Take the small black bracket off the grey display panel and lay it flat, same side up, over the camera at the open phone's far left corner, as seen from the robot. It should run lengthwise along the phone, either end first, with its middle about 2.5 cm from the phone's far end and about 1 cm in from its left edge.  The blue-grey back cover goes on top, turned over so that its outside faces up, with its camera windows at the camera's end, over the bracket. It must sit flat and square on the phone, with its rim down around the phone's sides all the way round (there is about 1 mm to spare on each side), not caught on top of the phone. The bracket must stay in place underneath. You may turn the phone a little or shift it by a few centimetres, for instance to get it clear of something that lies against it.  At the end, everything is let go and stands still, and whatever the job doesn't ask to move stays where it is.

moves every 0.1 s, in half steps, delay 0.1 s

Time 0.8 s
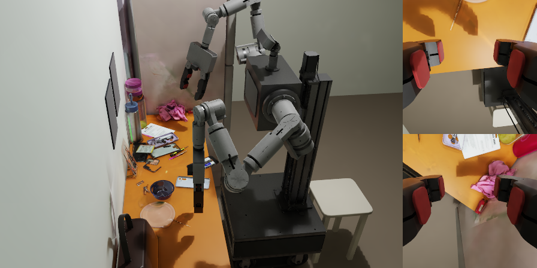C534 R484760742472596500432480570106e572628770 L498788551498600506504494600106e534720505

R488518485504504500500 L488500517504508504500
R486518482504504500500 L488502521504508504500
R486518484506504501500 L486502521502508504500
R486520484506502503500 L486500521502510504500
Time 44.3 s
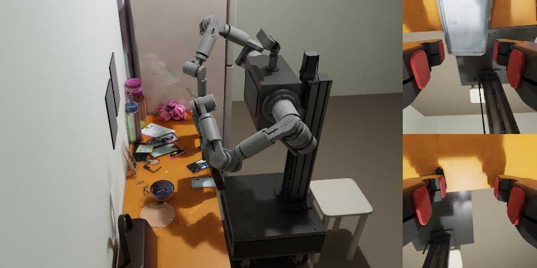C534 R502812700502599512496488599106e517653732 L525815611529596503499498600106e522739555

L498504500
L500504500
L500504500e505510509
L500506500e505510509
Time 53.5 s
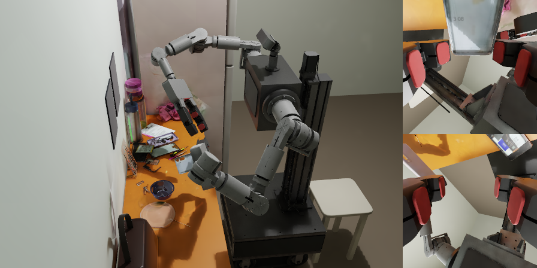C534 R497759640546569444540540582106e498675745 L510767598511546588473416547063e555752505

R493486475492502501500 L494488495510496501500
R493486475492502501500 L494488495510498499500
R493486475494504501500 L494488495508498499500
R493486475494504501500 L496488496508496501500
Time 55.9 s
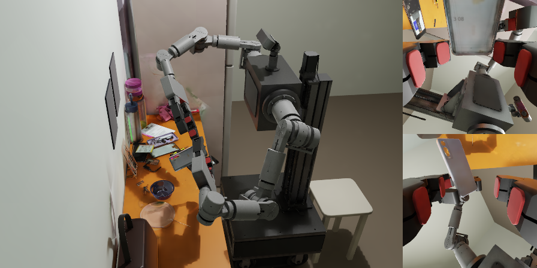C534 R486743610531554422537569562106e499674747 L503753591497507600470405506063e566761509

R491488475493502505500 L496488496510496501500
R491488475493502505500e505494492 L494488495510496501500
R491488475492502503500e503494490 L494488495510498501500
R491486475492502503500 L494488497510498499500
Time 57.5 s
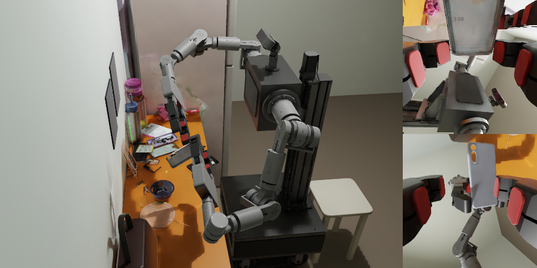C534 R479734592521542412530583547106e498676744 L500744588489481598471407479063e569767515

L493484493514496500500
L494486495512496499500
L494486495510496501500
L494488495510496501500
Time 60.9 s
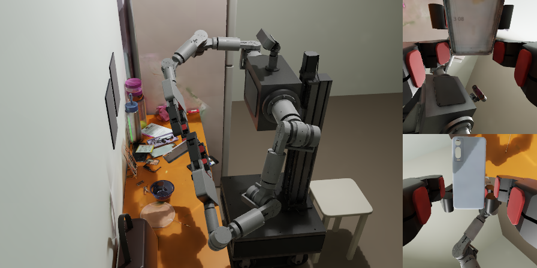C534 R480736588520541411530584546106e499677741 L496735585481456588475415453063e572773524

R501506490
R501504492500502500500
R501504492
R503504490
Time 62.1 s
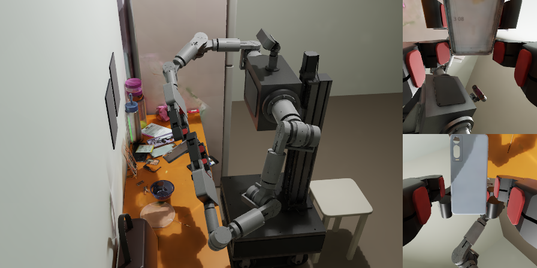C534 R481739583519541411531584545106e499678737 L496735585481456588475415453063e572773524

R498502496e505492491
R498502496e507490489
R498500496
R500500496
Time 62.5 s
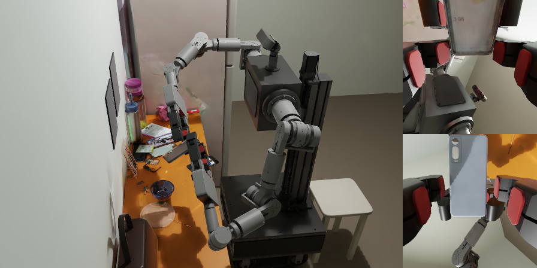C534 R481739582519540410531584544106e499678737 L496735585481456588475415453063e572773524

R500502496
R500502496
R502502496
R500502496
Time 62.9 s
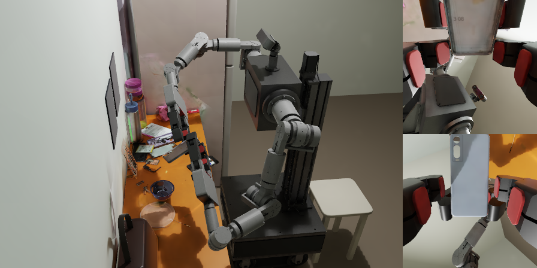C534 R482739581519540410531584544106e499678736 L496735585481456588475415453063e572773524

R500502496
hold
hold
hold
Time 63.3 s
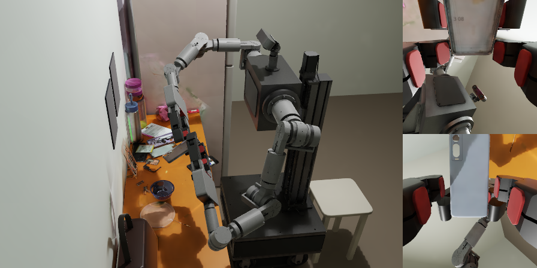C534 R482739581519540410531584544106e499678736 L496735585481456588475415453063e572773524

hold
R500500498500500500495
R500500500500500500495
R500500500500500500492
R500500500500500500492
R500500500500500500492
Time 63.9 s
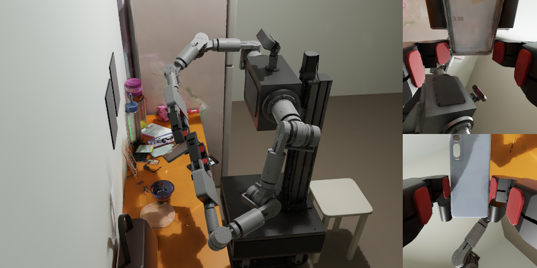C534 R482739581519540410531584544096e499678735 L496735585481456588475416453062e572773524

R500500500500500500492
R500500500500500500492
R500500500500500500492
R500500500500500500492
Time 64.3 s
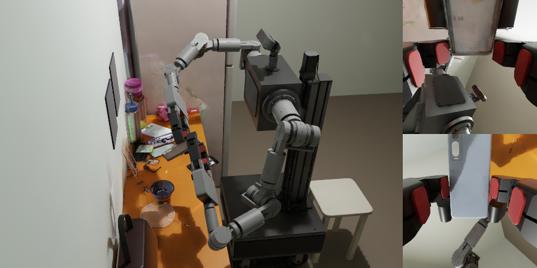C534 R482740581519540411531584545072e499678735 L496735585482456588475416453062e572773524

R500500500500500500492
R498500500500500500492
R500500500500500500495
R500500500500500500495
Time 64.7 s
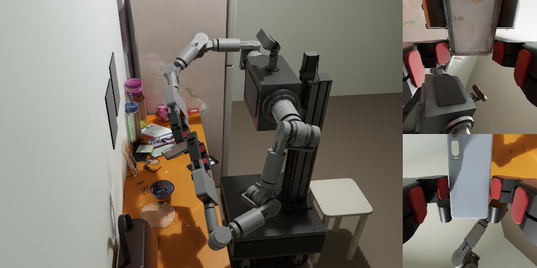C534 R482740581519540410531584544068e499678735 L496735585482456588475415453062e572773524

R500500500500500500506
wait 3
L500500500500500500540
L500500500500500500540
L500500500500500500535
R500500500500500500506 L500500500500500500513
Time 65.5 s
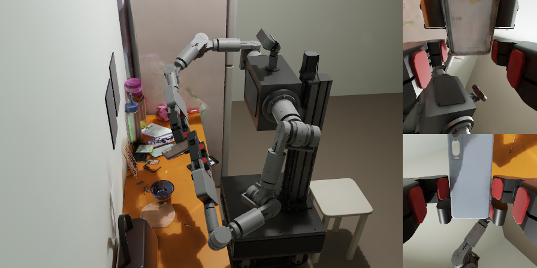C534 R482740581519540411531584544063e499678735 L496734585482456588475415452103e572773524

R500500500500500500506 L500500500500500500505
hold
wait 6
R499498512502500500500 L501504492
R497496524 L504508484
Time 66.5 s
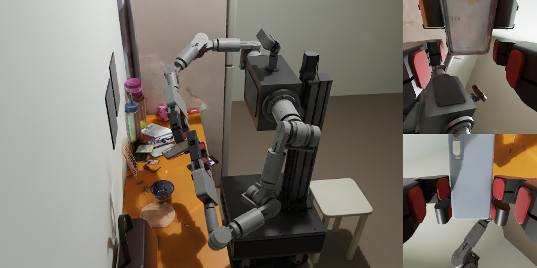C534 R482740581519541411531584545062e499678736 L495735584481456588475416452106e572773523

R497494528502500502500 L504508482
R497496530 L504508482
R499494530504500502500 L504508480
R498496518 L503504488
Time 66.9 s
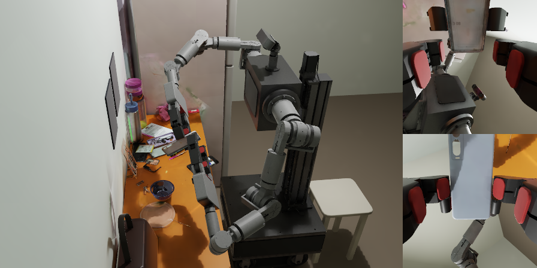C534 R481739588518543411530583546062e500675740 L496737580481456588475416452106e571772521

R502504514504500500500 L501502494
R508512519506500501500 L501504492
R509516523508500503500 L501504492
R509514523508502503500 L503504492
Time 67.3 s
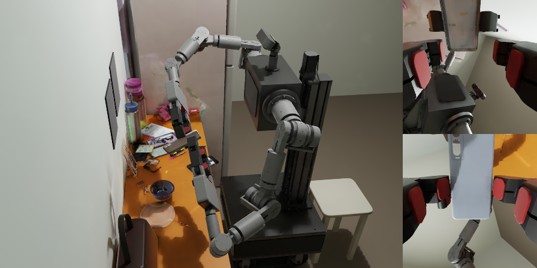C534 R483740591518546413529582549062e501671743 L497738579481456588475416452106e571771520

R507516523508502503500 L503504492
R507516523508500503500 L501504492
R508514521508500503500 L501504492
R508510517 L501502494
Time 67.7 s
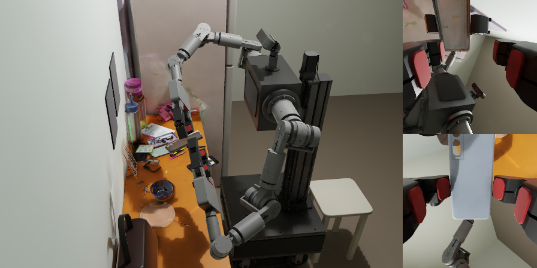C534 R485743596517551416528580554062e503667745 L497738577481456588475416452106e570770519

R506512519506500503500 L501502494
R508514521508500503500 L501502494
R510514521508502503500 L502502496
R509516523508502503500 L502502496
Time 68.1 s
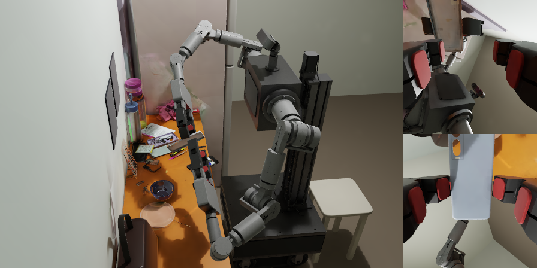C534 R487746600516555418527577557062e505663746 L497739576481456588475416452106e570769518

R507514523508500503500 L501502494
R508514521508500503500 L501504494
R509516523508500503500 L500504496
R508512519 L500502496
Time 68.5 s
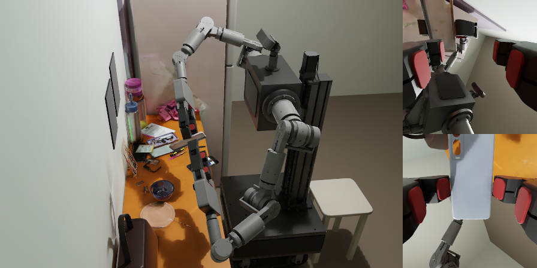C534 R489749604515560421526575562062e507660747 L497739575481456588475416452106e569768517

R506512517506500503500 L502504502496502504500
R508514521508502503500 L503508508493502505500
R507514523508502503500 L503510512493502507500
R510514521508500503500 L503510512493502507500
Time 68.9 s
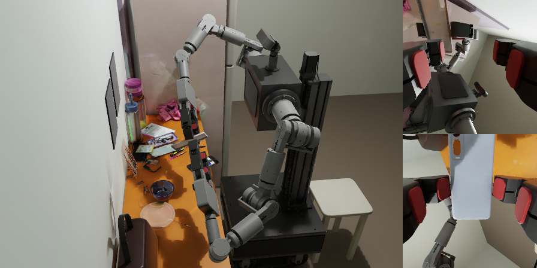C534 R491752608513564424525572565062e509656748 L498741576483459589478413456106e567767516

R510514521508500503500 L503510510493504507500
R509514523508500503500 L503510510493504507500
R509516523508500503500 L505510513491502507500
R508512517 L503508508493502505500
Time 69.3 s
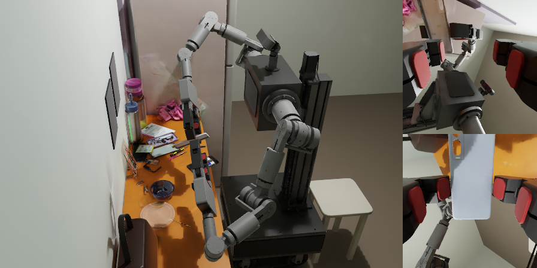C534 R493755613512568428523569569062e512653748 L499743578487463592481410461106e564765515

R508512517506500503500 L503508508493502505500
R508514521508502503500 L503510510493502507500
R507514523508502503500 L503510510493502507500
R509514523508500503500 L503510510493502507500
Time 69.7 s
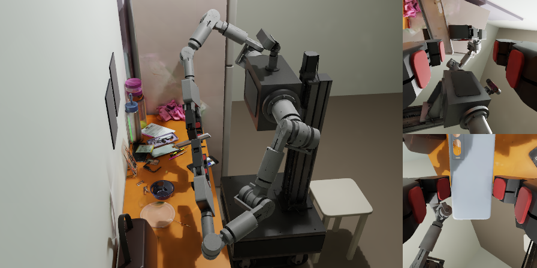C534 R495758617510572431523566572062e515650749 L499745580490466594485407465106e563764514

R509514523508500503500 L503510512493502507500
R510514521508500503500 L503510512493502507500
R510516521508500503500 L503512510493502507500e497492488
R506512517 L503508508493502505500e499492488
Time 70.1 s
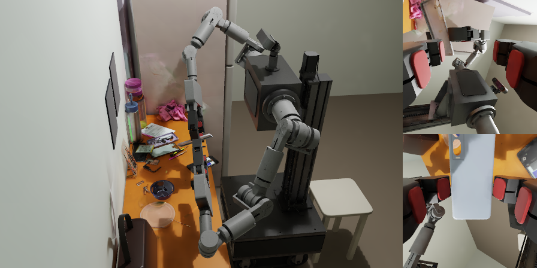C534 R497761622509575435522562575062e518647748 L500747583494471595489405470106e561763514

R508512517506500501500 L503508508493502505500
R510514521508500503500 L503510510493502507500
R510514521508500503500 L503510510493502507500
R510514521506500503500 L503510510493502507500
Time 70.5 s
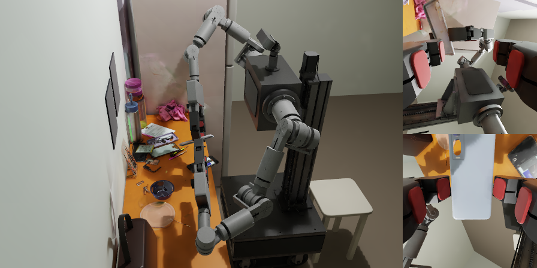C534 R499764626508579439521559578062e521645747 L501749585496475597493403475106e560761513

R510516521506500503500 L503510510493504507500
R511516523508500503500 L505510513491504507500
R509514523508500503500 L505510513491502507500e500498496
R508512517506498503500 L503508508495500506500
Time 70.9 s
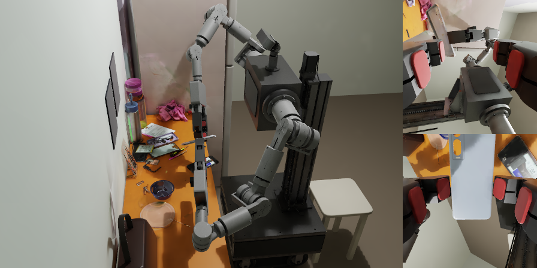C534 R501767630506582442520556581061e524642747 L502751587500481598498402481106e559760512

R508512517506498503500 L501508508495502506500
R510514519506500503500 L503510510493502507500
R512516521508500503500 L503510510491502507500
R512514521508498503500 L503510510493502507500
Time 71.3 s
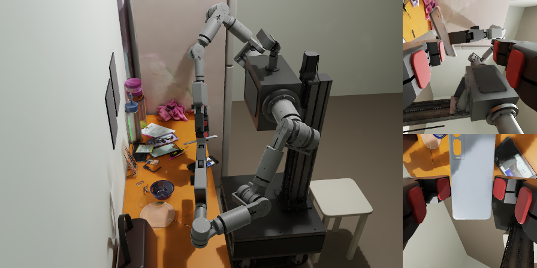C534 R503770634505585447518552584061e527640745 L502753589502486599503401486106e559760512

R512514521508498503500 L503510510493502507500
R510516521506500503500 L503512510493502507500
R512516521506500503500 L503510512493502507500
R508512517506500501500 L503508510493502505500
